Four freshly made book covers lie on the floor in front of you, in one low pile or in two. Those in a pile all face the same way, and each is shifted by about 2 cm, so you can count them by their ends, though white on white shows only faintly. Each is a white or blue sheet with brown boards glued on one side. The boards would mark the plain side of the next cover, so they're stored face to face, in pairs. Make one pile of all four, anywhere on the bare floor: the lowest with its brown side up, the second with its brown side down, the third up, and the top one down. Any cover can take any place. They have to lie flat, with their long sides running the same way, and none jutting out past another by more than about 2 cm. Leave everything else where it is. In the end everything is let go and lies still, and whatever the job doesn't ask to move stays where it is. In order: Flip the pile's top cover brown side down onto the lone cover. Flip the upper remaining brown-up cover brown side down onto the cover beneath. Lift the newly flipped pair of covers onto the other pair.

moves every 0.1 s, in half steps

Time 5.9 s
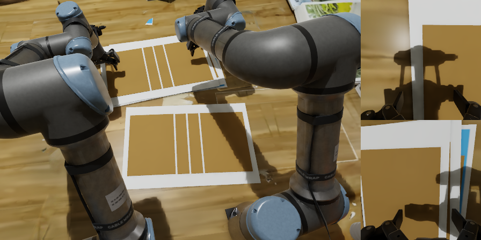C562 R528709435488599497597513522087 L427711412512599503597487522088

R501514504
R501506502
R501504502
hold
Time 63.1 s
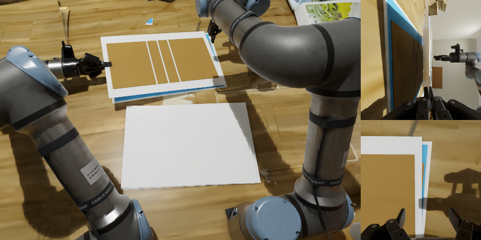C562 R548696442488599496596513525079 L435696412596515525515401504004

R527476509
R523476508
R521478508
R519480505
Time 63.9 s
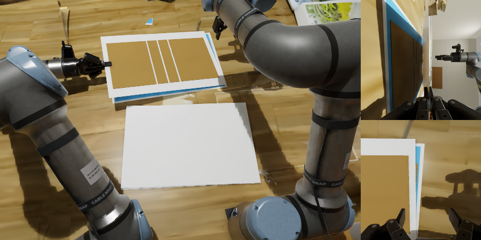C562 R553693443488599496596513525079 L435696412596515525515401504004

R513486506
R511486505
R510488503
R510490503
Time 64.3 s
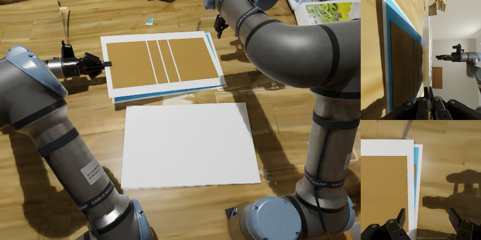C562 R554691444488599496596513525079 L435696412596515525515401504004

R510490503
R510490503
R508490502
R508490502
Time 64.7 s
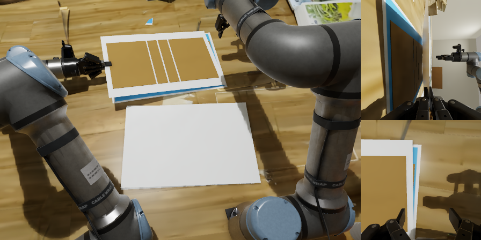C562 R555691444488599496596513525079 L435696412596515525515401504004

R508490502
R508490502
R508490502
R508490502
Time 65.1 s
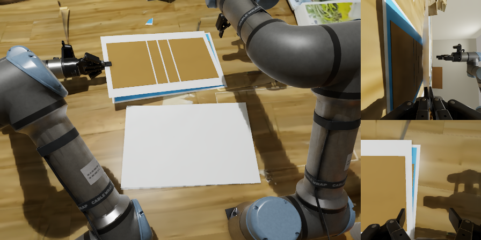C562 R556690444488599496596513525079 L435696412596515525515401504004

R507490504
R505492503
R505492503
R504494501
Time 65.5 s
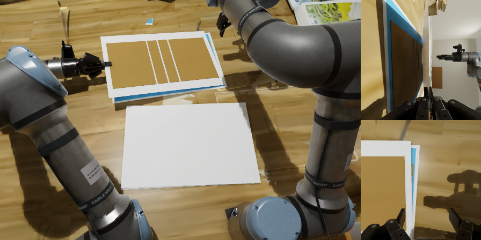C562 R557690445488599496596513525079 L435696412596515525515401504004

R502496501
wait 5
R510492503 L496498499503500490496
R517486505 L492498498505500483496
R525480507 L496494491507500483496
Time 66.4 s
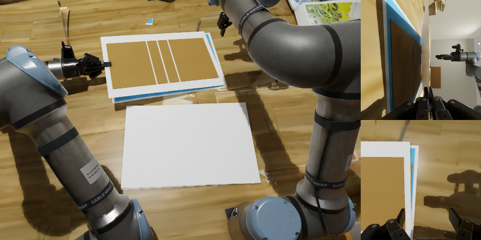C562 R558689445488599496596513525079 L434696412596512525512401504004

R531476508 L504492485507500488496
R535474509 L510490478508500494496
R537474510 L516490473509500498496
R533478509 L517492474506502500496
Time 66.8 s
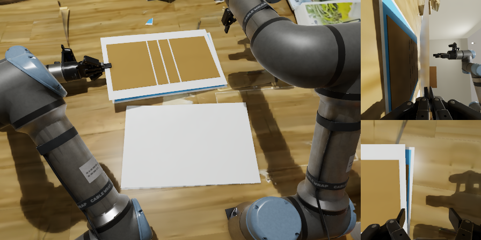C562 R562685446488599496596513525079 L435696410597507525508400501004

R535478509 L517484474510502501496
R535480509 L517482476512502503496
R537478510 L517480476514502504496
R537478510 L517478474514502504496
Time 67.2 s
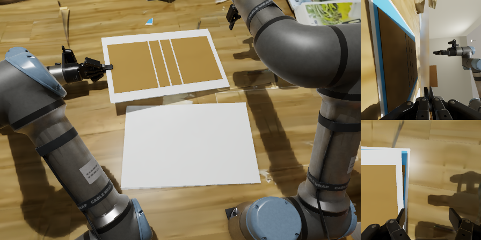C562 R565683447488599496596513525079 L437694407597507525508400497004

R539476510 L517476474515502504496
R539476508 L517476474515502504496
R531482506 L513480481512502503496
R551468512 L515464481523504506496
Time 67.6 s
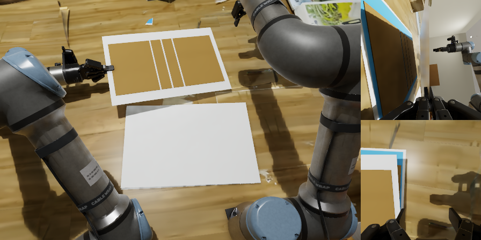C562 R570679448488599496596513525079 L439692404597507524509401491004

R570454519 L519448484534506511496
R583444522 L523434485545508518496
R591440524 L528424489552510522496
R573450520 L530428489550510524496
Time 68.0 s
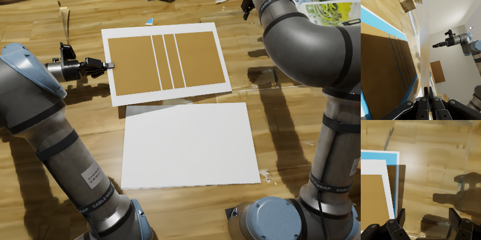C562 R578673450488599496596513525079 L441686402597509523514404478004

R557464513 L529436491544510522496
R541476509 L527442491540508521496
R527486507 L525452492533506517496
R517492505 L522456489531506515496
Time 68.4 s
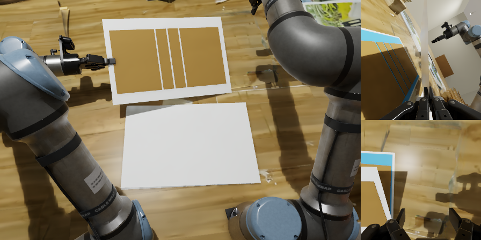C562 R585668452488599496596513525079 L444678401597514522522412459004

R510498503 L520456487532508511496
R504502501 L519456484535508509496
R502504501 L515460483533508509496
R500504500 L515460481533508509496
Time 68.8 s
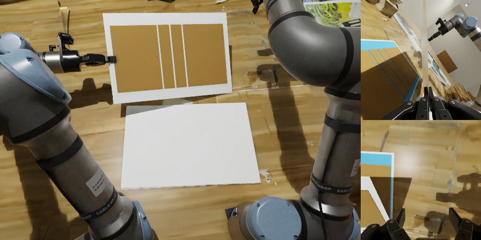C562 R586668452488599496596513525079 L446673400597515521524419447004

R500504500 L516460479533508509496
L516460477535508507496
L514464479531508506496
L515464475533508507496
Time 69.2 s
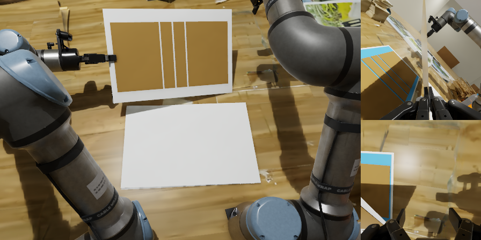C562 R586668452488599496596513525079 L447669397597515520525428436004

L516464473533508507496
L516464471535508507496
L513468475531508506496
L514468473533508507496
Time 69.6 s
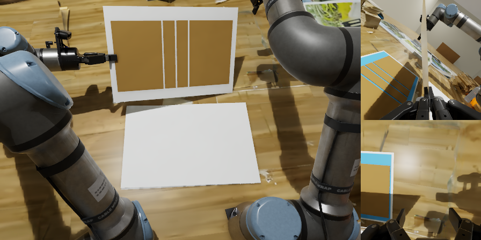C562 R586668452488599496596513525079 L449665394597515519524437427004

L514470471533508507496
L513468466535508507496
L512474470531506506496
L511474468533506507496
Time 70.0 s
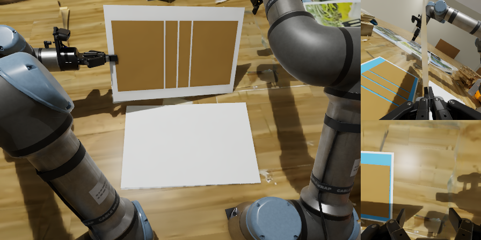C562 R586668452488599496596513525079 L451662391597515518523449417004

L511476466533506507496
L512476462536508505496
L511478468531508506496
L510480463532508504496
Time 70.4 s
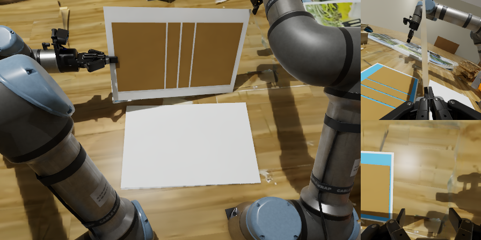C562 R586668452488599496596513525079 L452659386597515517522462410004

L510482461534508505496
L511482459536508505496
L509484465531506506496
L508486463533506507496
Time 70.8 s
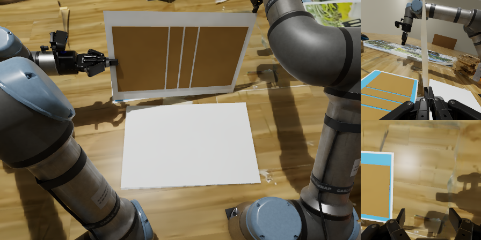C562 R586668452488599496596513525079 L453658383598515516520473406004

L508488461533508507496
L509490457538508506496
L508492463532506504496
L508494461532508504496
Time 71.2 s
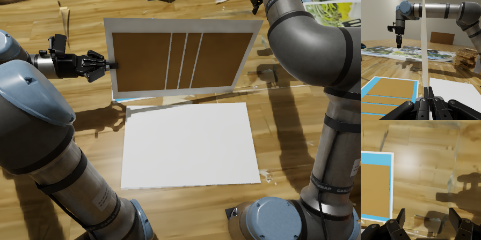C562 R586668452488599496596513525079 L454656377598515516517489402004

L507496458534508505496
L508496456536508505496
L506496462529506506496
L506500462532506504496
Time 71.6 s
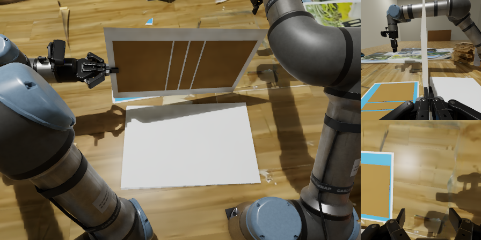C562 R586668452488599496596513525079 L455656373598515515514502401004

L505502460534506505496
L506504456538508506496
L504504462532508504496
L504506462532508504496
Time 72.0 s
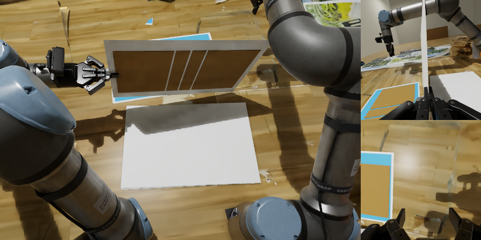C562 R586668452488599496596513525079 L455656369598515514512514402004

L504508462534508505496
L503510457536508505496
L504510464531506506496
L502512463532506504496
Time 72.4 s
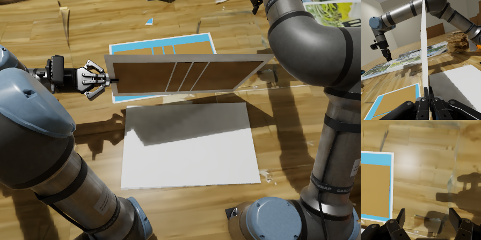C562 R586668452488599496596513525079 L456658363598515513508529405004

L502516463534506505496
L500518461536508505496
L501516465532506504496
L499518465532508504496
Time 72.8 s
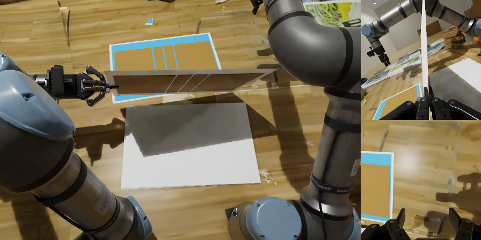C562 R586668452488599496596513525079 L456660360598515512505541409004

L499520465534508505496
L500524463536508505496
L500522469532506504496
L498524468532506504496
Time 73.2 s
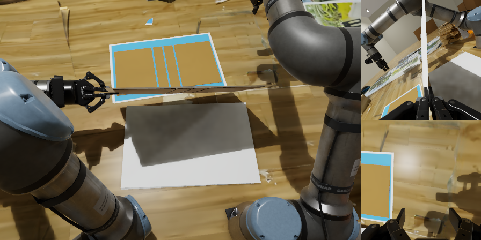C562 R586668452488599496596513525079 L456662355598515511502553415004

L498526468532508504496
L496530468536508504496
L498526470532508504496
L497530472532508503496
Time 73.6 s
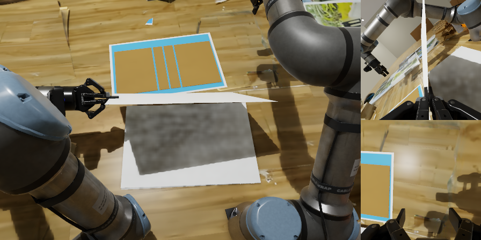C562 R586668452488599496596513525079 L456665352598515511498564423004

L497532472532508503496
L495536472534508503496
L496534476532506503496
L494536478532506503496
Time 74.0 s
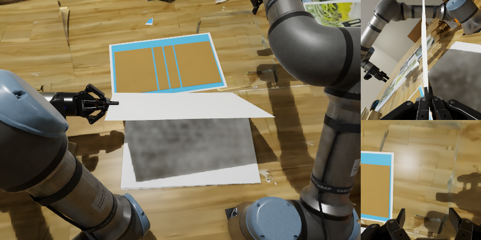C562 R586668452488599496596513525079 L455670348598515510495575434004

L494538478532506503496
L494540478534508503496
L495536480532506504496
L491538481532506503496
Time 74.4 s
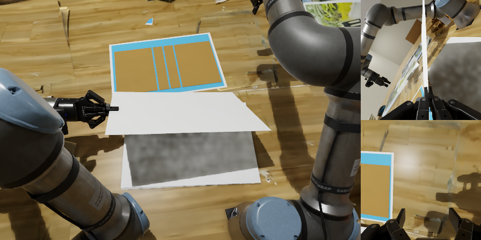C562 R586668452488599496596513525079 L454674346598515509492583445004

L488538482532506498496
L486540484534506497496
L485538486530506496496
L485538488533506494496
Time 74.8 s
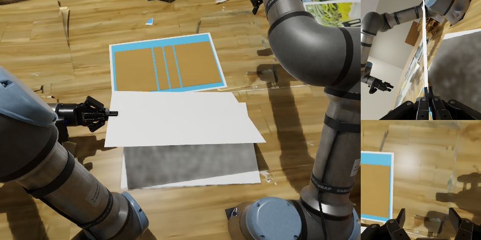C562 R586668452488599496596513525079 L453678344599513508492589455004

L484540490533506494496
L486542490533506494496
L486540492531506494496
L490540491530506496496
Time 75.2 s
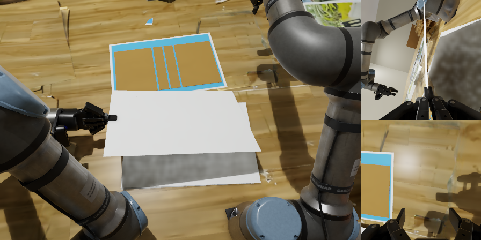C562 R586668452488599496596513525079 L451683342599509507494595469004

L492542490532506498496
L495544486533504499496
L498542485531504500496
L504538478527504499496
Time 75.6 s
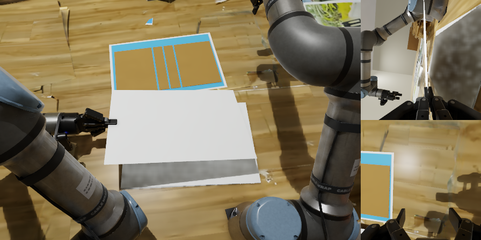C562 R586668452488599496596513525079 L450688341599508507494598480004

L507534473525504500496
L513530468523504500496
L516530465520504501496
L516526465518504501496
